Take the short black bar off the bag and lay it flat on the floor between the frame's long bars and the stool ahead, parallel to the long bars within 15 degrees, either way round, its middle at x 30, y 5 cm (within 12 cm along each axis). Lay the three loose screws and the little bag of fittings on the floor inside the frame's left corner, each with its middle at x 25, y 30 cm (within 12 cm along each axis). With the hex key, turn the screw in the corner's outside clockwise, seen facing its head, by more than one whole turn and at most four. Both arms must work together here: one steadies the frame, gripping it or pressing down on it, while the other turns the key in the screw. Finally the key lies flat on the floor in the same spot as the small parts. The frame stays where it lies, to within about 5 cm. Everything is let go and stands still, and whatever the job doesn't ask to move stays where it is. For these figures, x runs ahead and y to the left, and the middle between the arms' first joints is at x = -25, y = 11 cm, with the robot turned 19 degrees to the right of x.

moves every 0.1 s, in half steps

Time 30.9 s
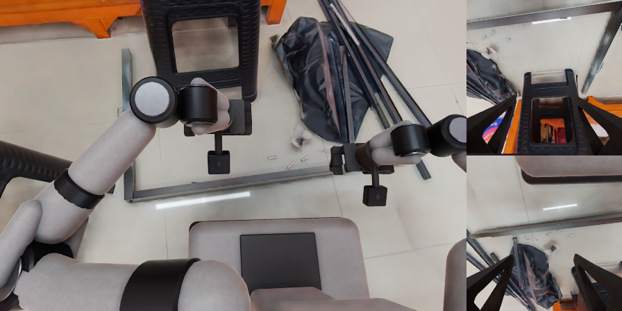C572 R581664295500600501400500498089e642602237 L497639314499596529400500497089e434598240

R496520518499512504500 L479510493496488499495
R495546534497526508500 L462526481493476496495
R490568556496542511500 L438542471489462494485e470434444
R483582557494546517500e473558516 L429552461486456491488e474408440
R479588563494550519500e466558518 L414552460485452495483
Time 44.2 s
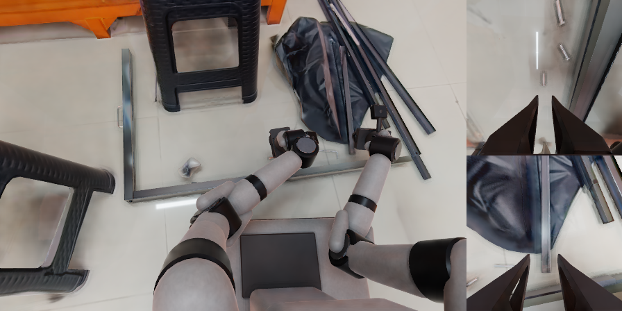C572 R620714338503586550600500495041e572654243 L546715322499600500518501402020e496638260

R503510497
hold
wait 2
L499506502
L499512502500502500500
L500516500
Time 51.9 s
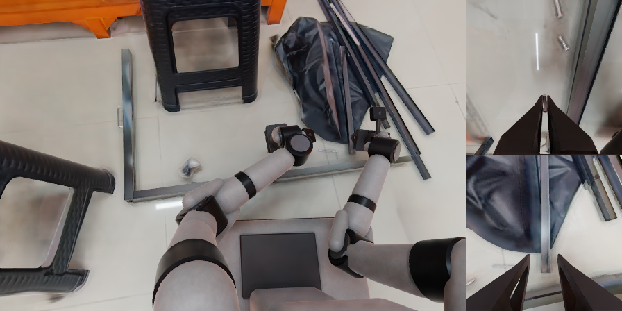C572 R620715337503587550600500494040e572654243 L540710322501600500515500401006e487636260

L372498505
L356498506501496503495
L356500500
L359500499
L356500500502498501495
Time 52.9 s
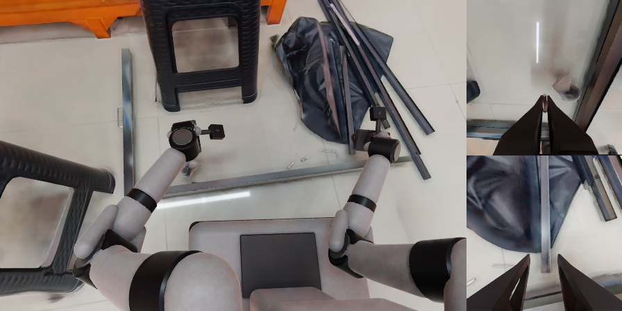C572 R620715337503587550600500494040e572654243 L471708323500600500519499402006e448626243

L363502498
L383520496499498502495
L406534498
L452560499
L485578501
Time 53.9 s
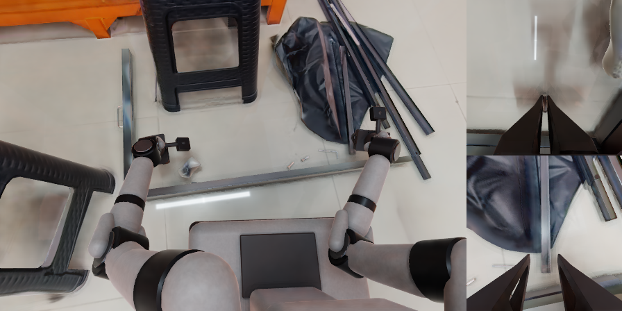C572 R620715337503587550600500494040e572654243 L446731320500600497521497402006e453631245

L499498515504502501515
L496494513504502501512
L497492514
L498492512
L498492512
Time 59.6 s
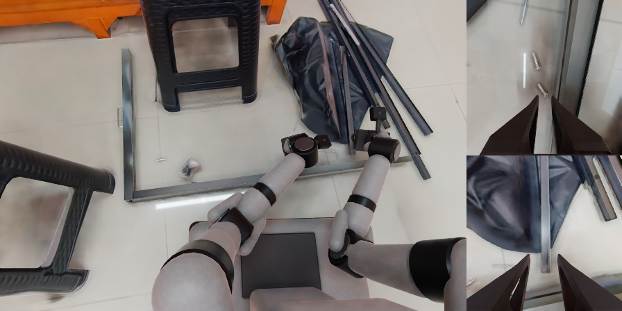C572 R620715337503587550600500494040e572654243 L563721316524596490521485403019e503643255

L503512499493498489500
L502512494494498492500
L502514494497498495500
L503514497
L501516496
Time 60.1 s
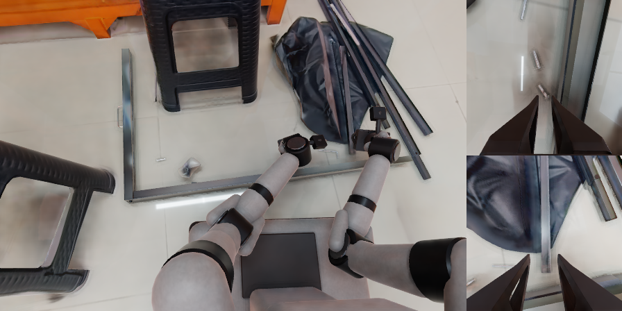C572 R620715337503587550600500494040e572654243 L562724316528595489522482404019e503644255

L503514497
L505512497
L503514499
L503516499
L503514499
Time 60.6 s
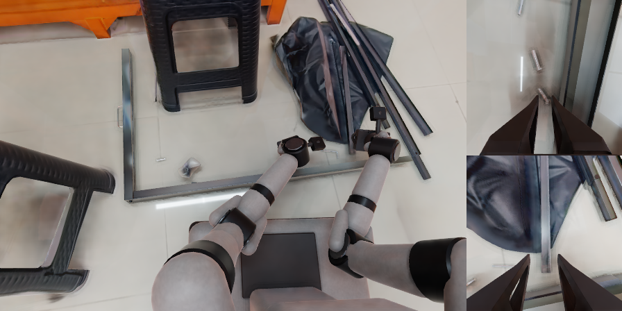C572 R620715337503587550600500494040e572654243 L562728315529595488522481404019e505644255

L503514499
L502512501
L503508499
L503506499
L502504501
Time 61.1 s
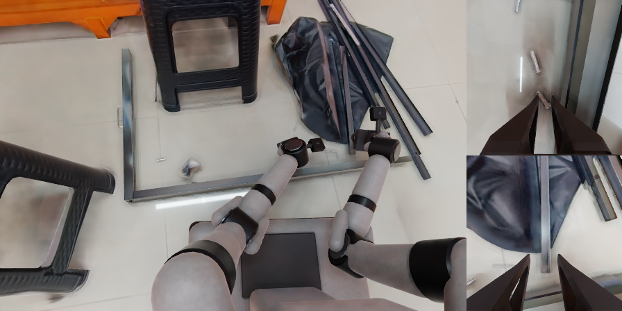C572 R620715337503587550600500494040e572654243 L563730315529595488522481404019e506643255

L499506502
L499504502
L499504502
L499504502
L500504500
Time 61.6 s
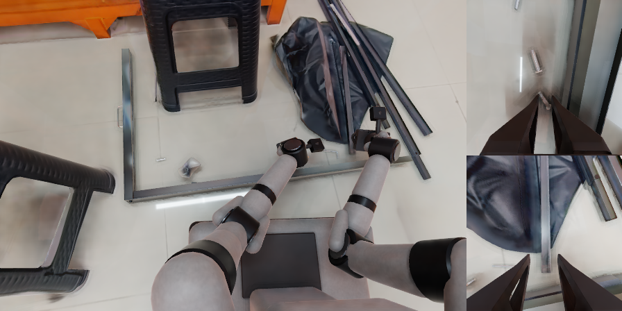C572 R620715337503587550600500494040e572654243 L563731315529595488522481404019e507643255

L500504500
L500504500
L500506500
L500500500
hold
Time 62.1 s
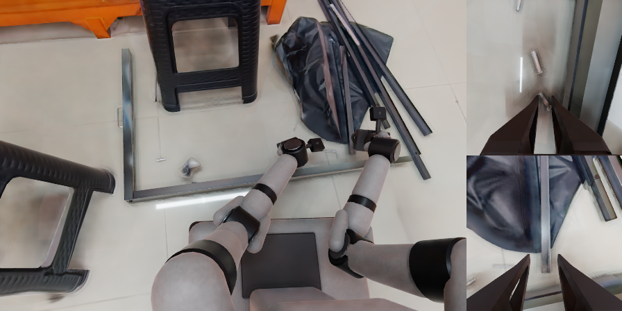C572 R620715337503587550600500494040e572654243 L563731316529595488522481404019e507643256

hold
hold
L502500501500500500481
L502500501500500500481
L500500500500500500493
L498502499500500500495
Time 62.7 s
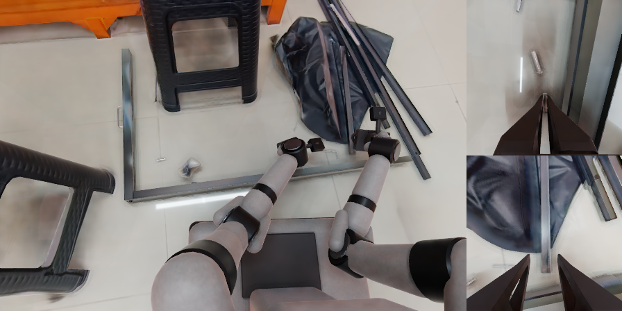C572 R620715337503587550600500494040e572654243 L563731316529595488522481404006e507643256

L500500500500500500495
L500500500500500500495
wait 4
L500488500
L500476500
L502448501
L499430497
L497408503
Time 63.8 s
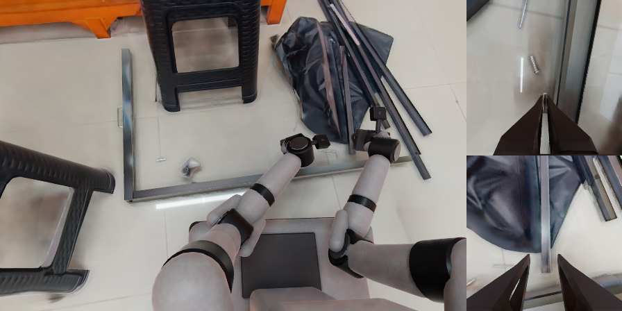C572 R620715337503587550600500494040e572654243 L564719316530595489522482404006e503644255

L494398504
L495438503
L495482503
L493504496
L496504492
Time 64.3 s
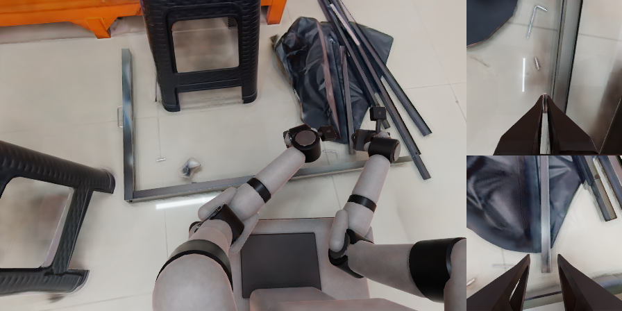C572 R620715337503587550600500494040e572654243 L563708317529595490522484404006e498642257

L500502494
L500502494
hold
hold
hold
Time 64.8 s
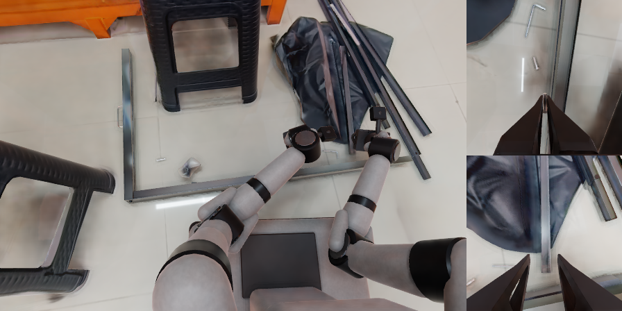C572 R620715337503587550600500494040e572654243 L563708317529595489522483404006e498642257

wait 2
L468500500
L435498499500498500495
L394502502
L373502501500494500495
L358504503499494502495
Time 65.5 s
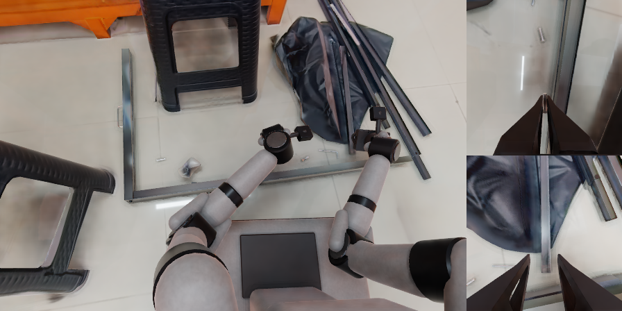C572 R620715337503587550600500494040e572654243 L546708316530595490524482405006e484643253

L358506494
L360504495499498502495
L360502497501496503495
L362502496
L363504494500498500495e424470464
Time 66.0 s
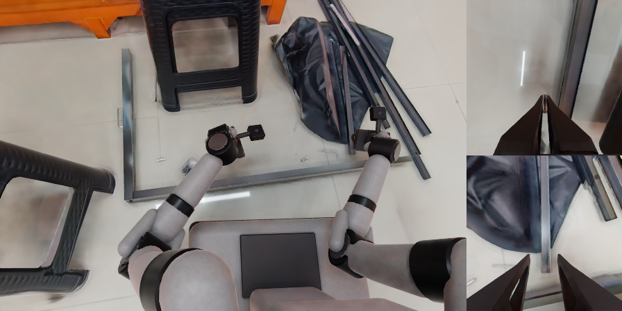C572 R620715337503587550600500494040e572654243 L508708315530595490527481405006e461640242

L361504493500496500495e429466466
L359500499
L362500498501496503495
L365502494
L363506492499496502495
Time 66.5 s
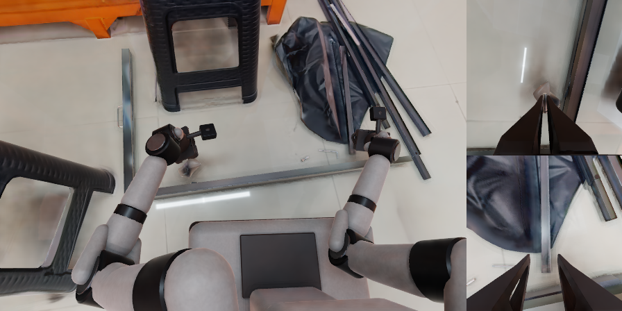C572 R620715337503587550600500494040e572654243 L474707315531595492530482406006e447632235

L365506493
L390520495
L413536496500498500495e496488511
L451558500e514504522
L478570508
